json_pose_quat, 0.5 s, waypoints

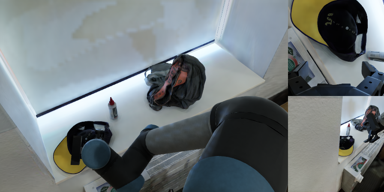R 407 337 150, 56 -3 -83, 77 -36 53, 85. Camera -83 330 933, 64 -24 -73, -37 -93 -1
{"arm": {"position": [0.407, 0.337, 0.150], "rotation": [0.178, 0.790, 0.539, 0.233], "gripper": 0.085}}

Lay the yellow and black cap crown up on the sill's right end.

{"arm": {"position": [0.324, 0.416, 0.112], "rotation": [0.219, 0.630, 0.689, 0.284]}}
